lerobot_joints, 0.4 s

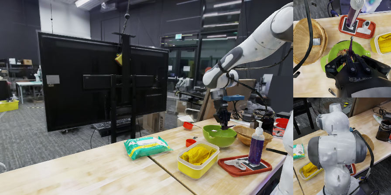R joints -3 -2 -27 -131 -8 110 -18, 350 -238 122, -33 6 -94, 15 99 1, 16. Camera -20 613 429, 79 -59 -18, -60 -80 3
{"j1.pos": -3.1, "j2.pos": -2.3, "j3.pos": -27.2, "j4.pos": -130.7, "j5.pos": -7.5, "j6.pos": 110.5, "j7.pos": -17.8, "grip.pos": 18}

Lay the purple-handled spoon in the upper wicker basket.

{"j1.pos": -10.4, "j2.pos": -13.0, "j3.pos": -32.5, "j4.pos": -136.7, "j5.pos": -10.5, "j6.pos": 119.5, "j7.pos": -18.6, "grip.pos": 0}
